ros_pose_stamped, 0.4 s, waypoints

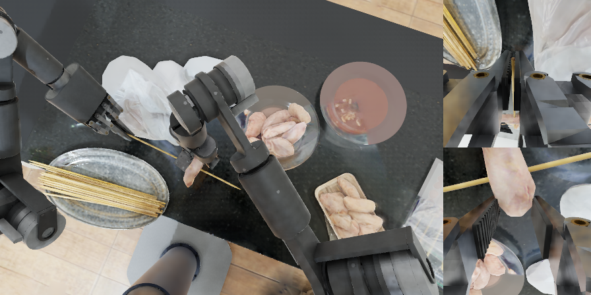R 455 -3 118, -1 0 -100, 30 95 0, 31. L 441 180 110, -19 -50 -84, 98 -10 -16, 3. Camera 371 -88 832, 16 6 -99, 35 -94 0
right_pose: {position: {x: 0.4550, y: -0.0032, z: 0.1181}, orientation: {x: -0.152, y: -0.988, z: -0.001, w: 0.007}}
right_gripper: {position: 0.0306}
left_pose: {position: {x: 0.4413, y: 0.1796, z: 0.1096}, orientation: {x: 0.696, y: 0.662, z: -0.252, w: 0.122}}
left_gripper: {position: 0.0032}

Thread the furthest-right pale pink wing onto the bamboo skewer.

right_pose: {position: {x: 0.4550, y: -0.0033, z: 0.1181}, orientation: {x: -0.154, y: -0.988, z: -0.002, w: 0.008}}
right_gripper: {position: 0.0484}
left_pose: {position: {x: 0.4413, y: 0.1796, z: 0.1096}, orientation: {x: 0.697, y: 0.660, z: -0.251, w: 0.123}}
left_gripper: {position: 0.0000}
